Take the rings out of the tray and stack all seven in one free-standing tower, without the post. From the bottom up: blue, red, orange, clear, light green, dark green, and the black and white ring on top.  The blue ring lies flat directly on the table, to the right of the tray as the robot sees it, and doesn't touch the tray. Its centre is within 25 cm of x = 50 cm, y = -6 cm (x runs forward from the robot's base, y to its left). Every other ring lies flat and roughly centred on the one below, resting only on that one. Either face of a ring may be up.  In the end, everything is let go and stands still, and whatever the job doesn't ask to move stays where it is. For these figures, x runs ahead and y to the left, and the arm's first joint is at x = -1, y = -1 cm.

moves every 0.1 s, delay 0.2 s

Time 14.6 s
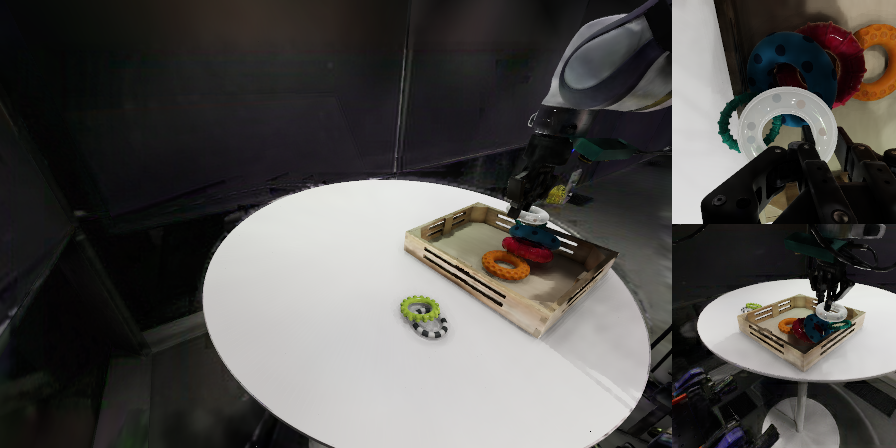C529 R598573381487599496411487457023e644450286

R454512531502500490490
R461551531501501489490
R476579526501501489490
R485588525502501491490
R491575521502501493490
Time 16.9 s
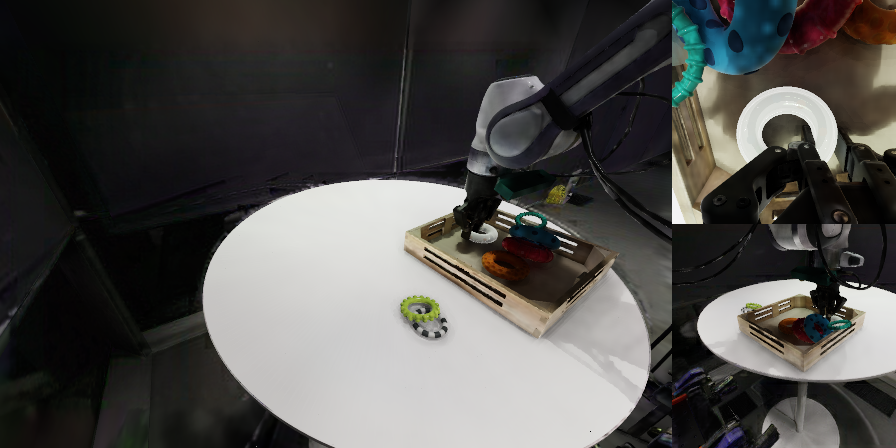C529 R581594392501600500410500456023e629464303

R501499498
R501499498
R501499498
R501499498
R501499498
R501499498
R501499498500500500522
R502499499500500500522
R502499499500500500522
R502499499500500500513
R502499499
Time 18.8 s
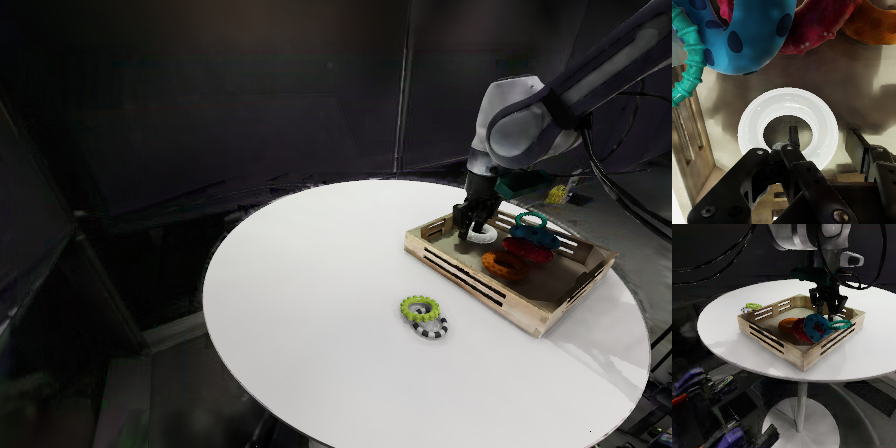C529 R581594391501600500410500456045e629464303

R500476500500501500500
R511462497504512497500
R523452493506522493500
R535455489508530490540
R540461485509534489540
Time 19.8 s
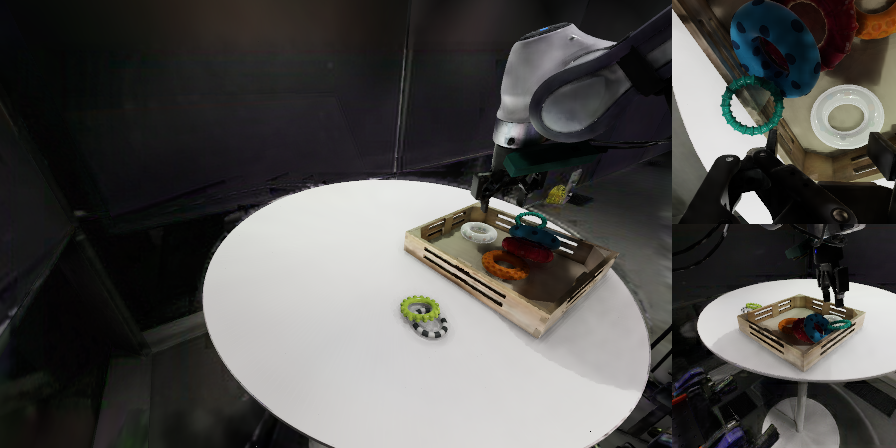C529 R597575389518598512402517505082e636453289

R533511494505518494500
R518509496502510497500
R508505498501505498500
hold
R498499503
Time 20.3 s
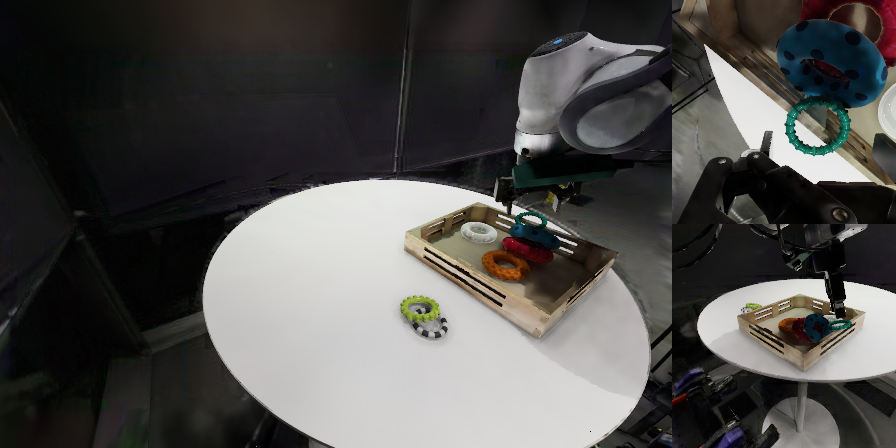C529 R612577386529595514409523533085e638451286

R498499503
R499499503
R499499503
R499500503
R499500503
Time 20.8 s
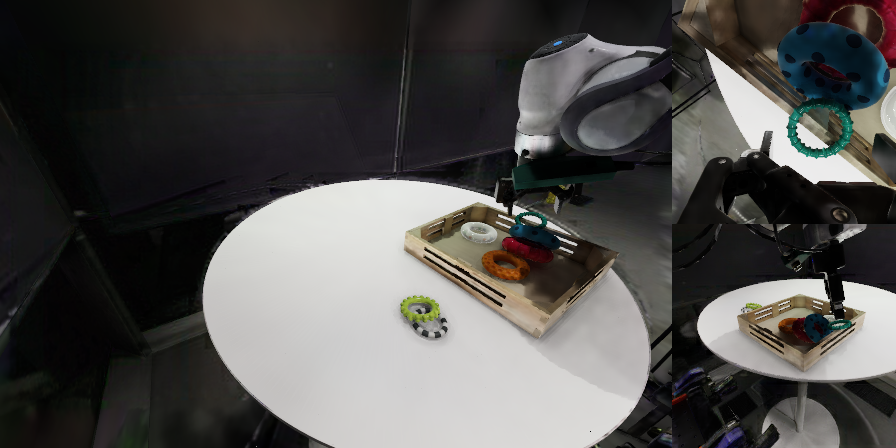C529 R612577386529595514409523534085e638451286

R499500503
R499500503
R499500503
R499501502
R500501502
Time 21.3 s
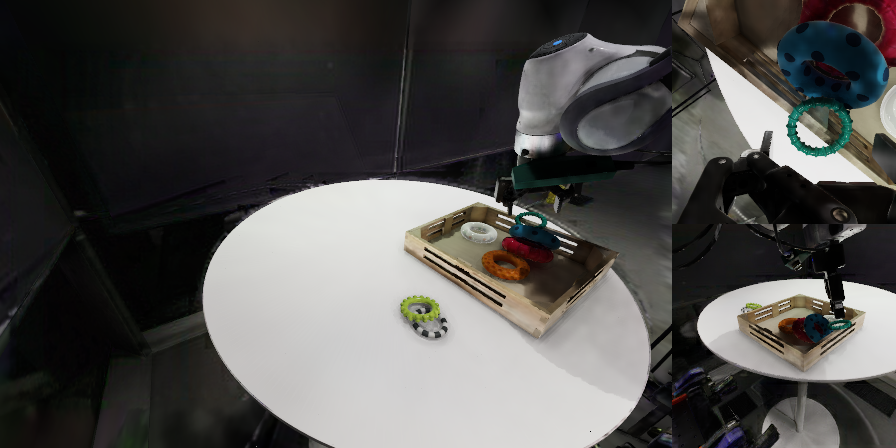C529 R612577386530594514409523534085e638451286

R500502501
R500502501
hold
hold
hold
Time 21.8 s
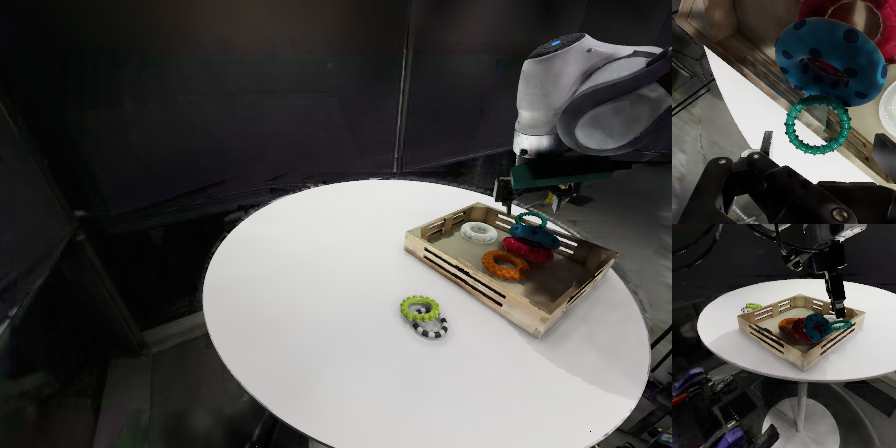C529 R611577387530594514409523534085e637452287

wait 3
R502504499
R503508500
R504511500501500501500
R504512501
R503513502
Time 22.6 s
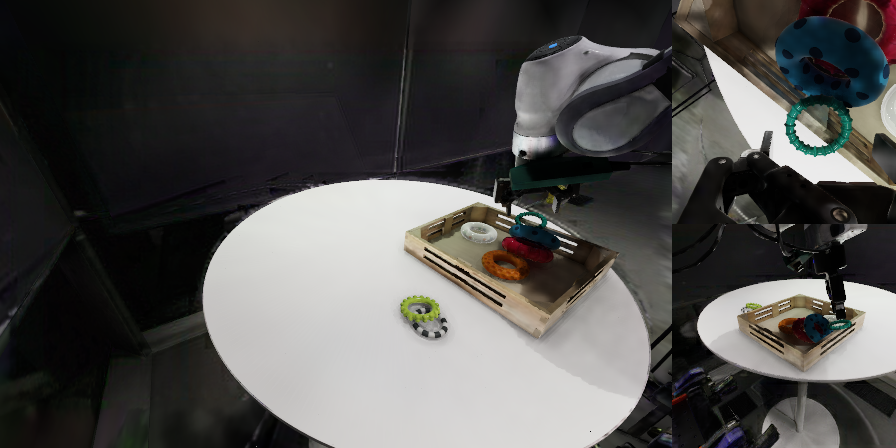C529 R612578387530594514409524535085e637452287

R502513503502499503500
R502513503503499503500
R502511502503499503500
R502508501502499503500
R501506500502499502500
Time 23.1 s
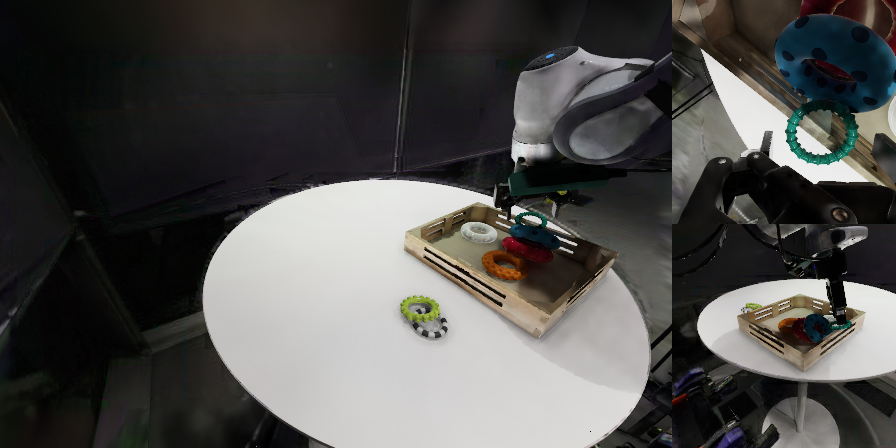C529 R613581387531594513410525535085e636453289

R501504500502499502500
R500504500502499502500
R500504500502499502500
R501503499
R502502499
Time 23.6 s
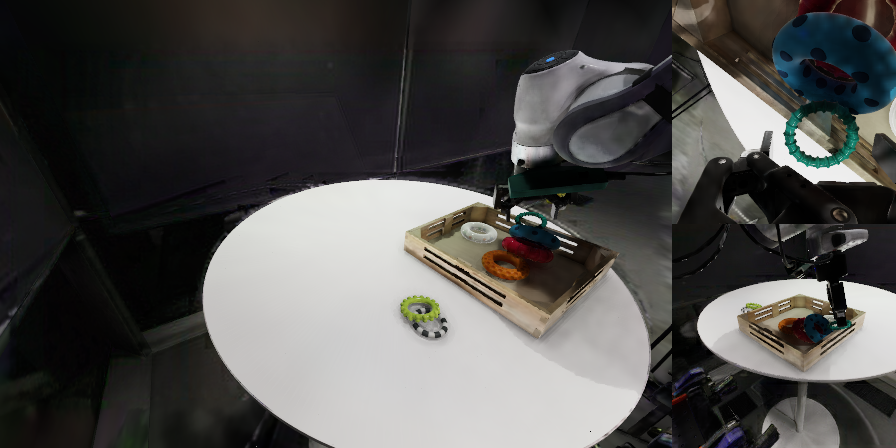C529 R613582388530594514409524535085e635453289

hold
hold
R499498499
R499497498
R499497498
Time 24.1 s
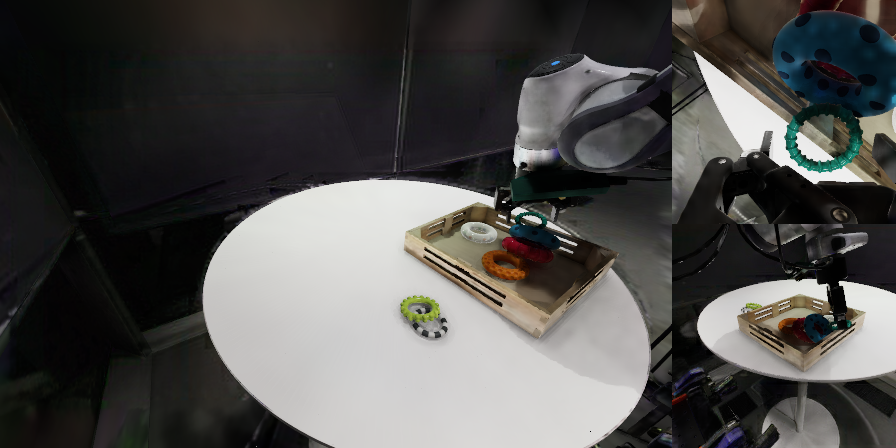C529 R614584388529594515409522535085e636453290

R499497498
R499498498
R500498498
hold
hold
hold
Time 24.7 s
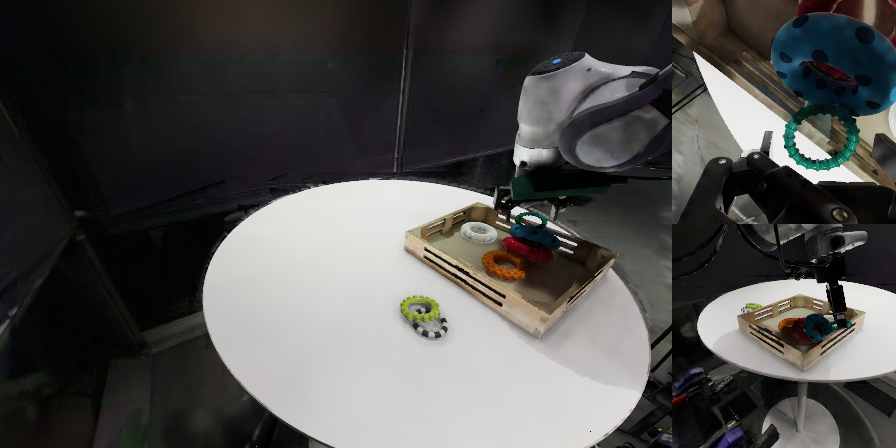C529 R613583388529595516409522535085e636453289

hold
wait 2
R500500500500500500460
R500500500500500500460
R500500500500500500460
R500500500500500500460
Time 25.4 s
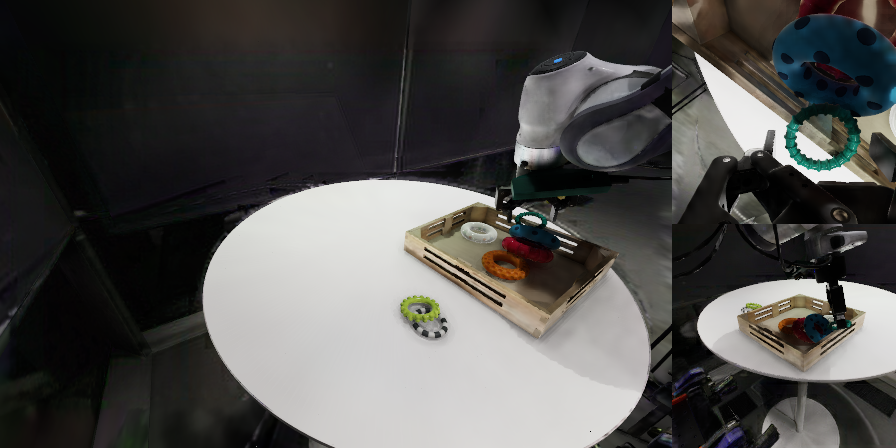C529 R613583387529595515409522535076e636453289

R501501500500500500460
R501501500500500500460
R500501500500500500460
hold
hold
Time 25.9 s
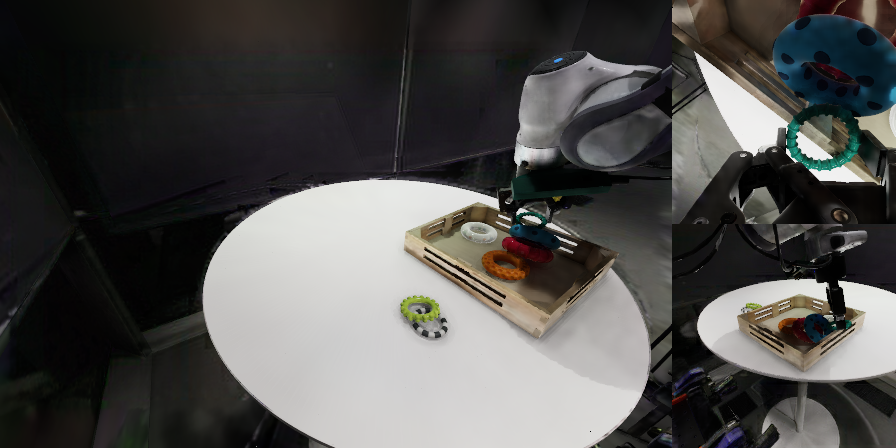C529 R613583387528595515409522535064e636453289

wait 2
R500491500
R500482500
R497470516499500502490
R494461531497500503490
R488465556495499507490
R483474575493499510490
R479493588491498512490
R475511596490498512490
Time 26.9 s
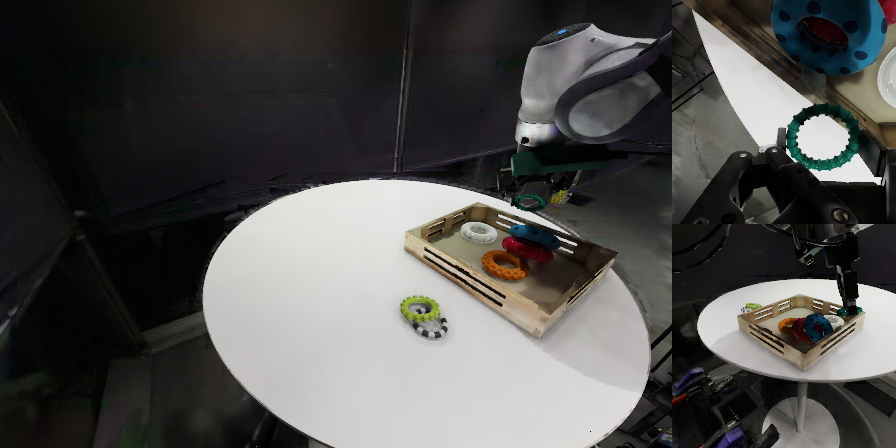C529 R613572395524596515408518536064e638453290

R472533597489497512490
R469547596489497512490
R470561583490497511490
R472569572492496511490
R475563551494496509490
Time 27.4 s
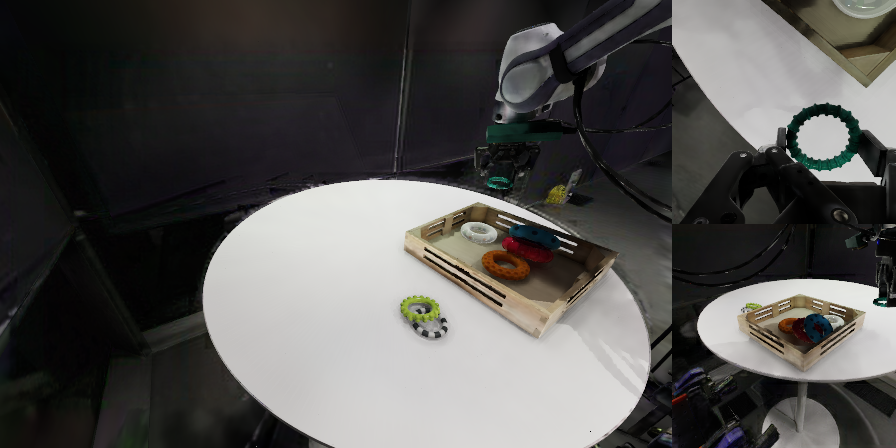C529 R609574424510599506407508536064e633468310

R478554534496496507490
R480537521497496505490
R481523513498496504490
R482513508498496504490
R484509505498497504490
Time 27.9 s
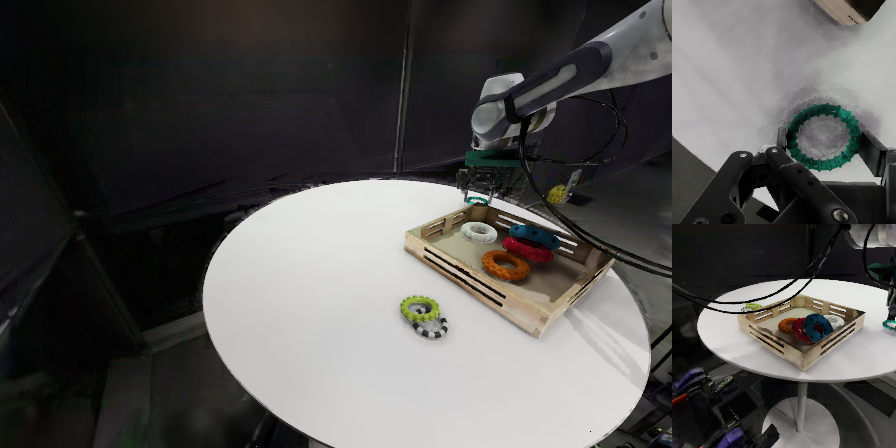C529 R607594438504600500407504536064e632490326

R486507504498497504490
R488506503498497503490
R488506503498497503490
R488506502498497503490
R488507502498497503490
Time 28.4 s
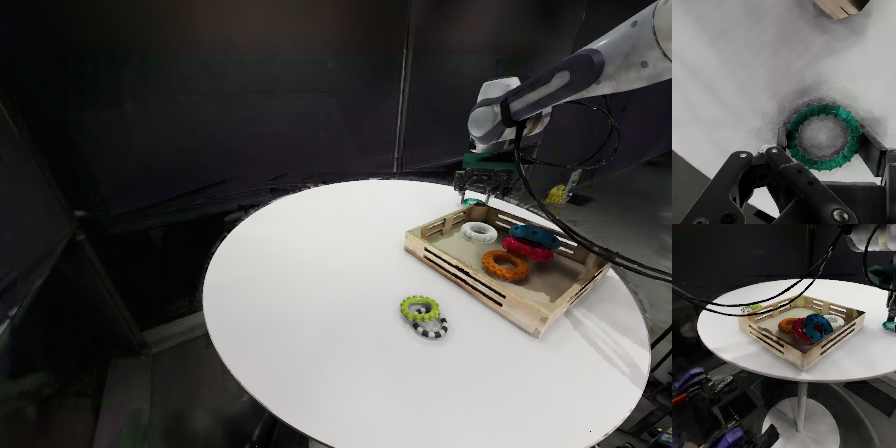C529 R605595439503600500407503536064e631492327

R490506503499497502490
R492504504
R494504503
R496504502
R497504501
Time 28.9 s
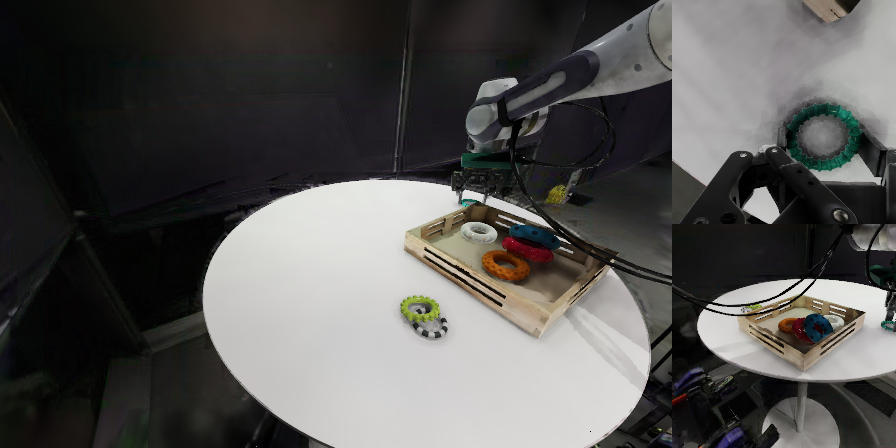C529 R603596440501600499406501534064e631494328

R498504500
R499504499
R499504499
R499504499
R499504499
R499504499
R499504499
R499504499
R499504499
R500505500501500498490
R501505500502500495490
R501505500502500495490
R501505500502500496490
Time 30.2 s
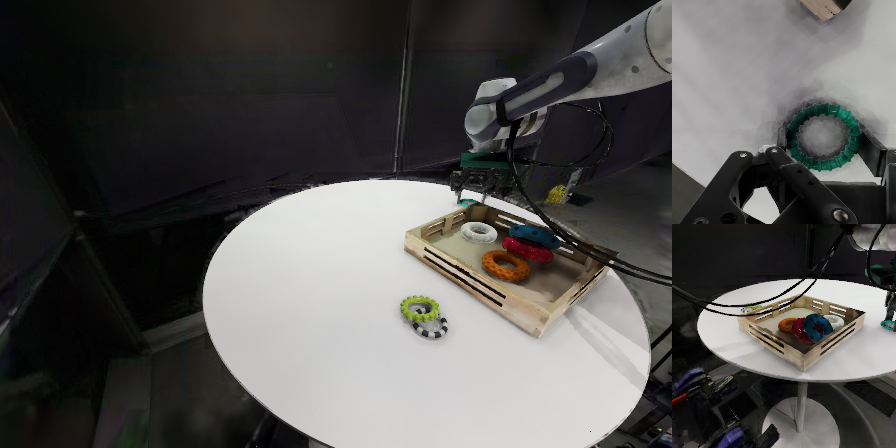C529 R603596440501600499406501533064e631495328

R501505500502500497490
R501504500502501497490
R501504500502501497490
R501504500502501497490
R501504500502501498490
R501504500
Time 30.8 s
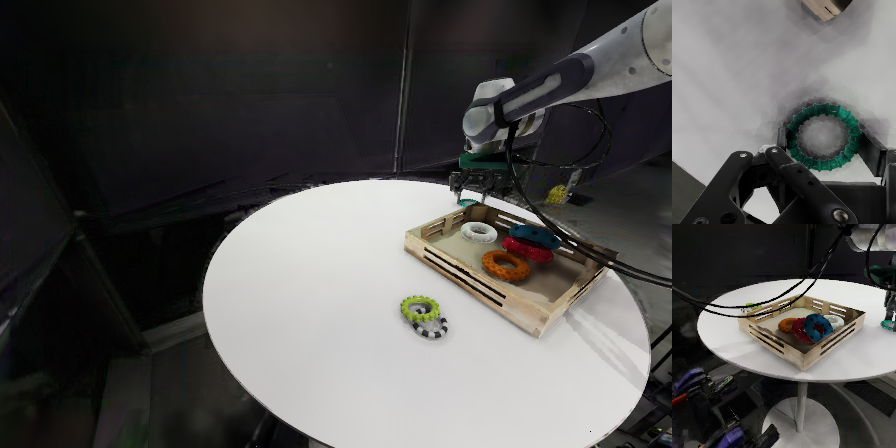C529 R603596440503600499405503532064e630495328

R501504500
R501504500
R501504500
R501504500
R501504500
R501504500502501498521
R501504500502501498521
R501504500502501498521
R502501501502501498512
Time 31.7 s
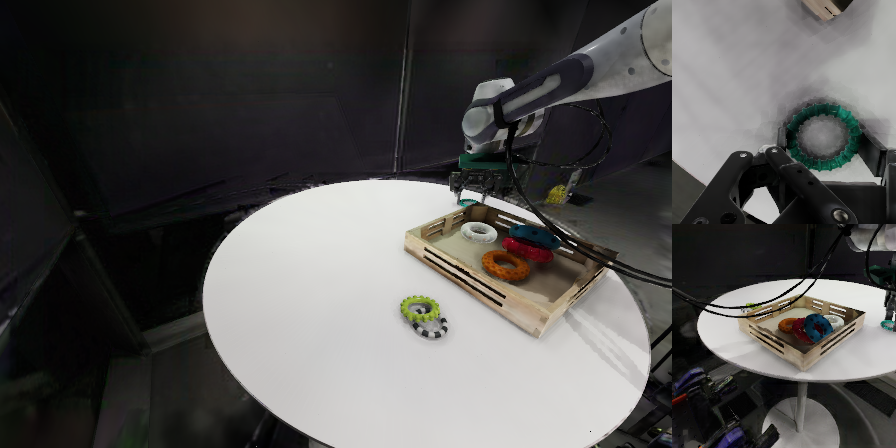C529 R602596440503600499405503532068e629495328

R504497501
R506496500
R506496500
R506496499
R505496499
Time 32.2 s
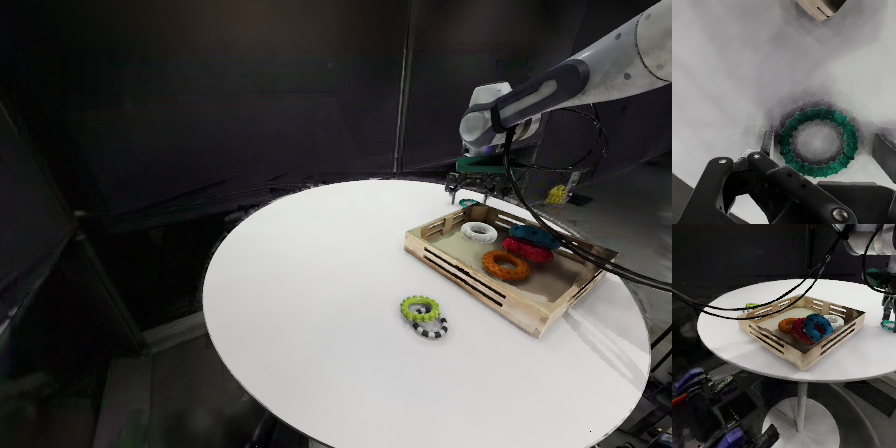C529 R601598440504600500405503532084e629496328

R504497498
R504497498
R503497498
R502485497
R500472497
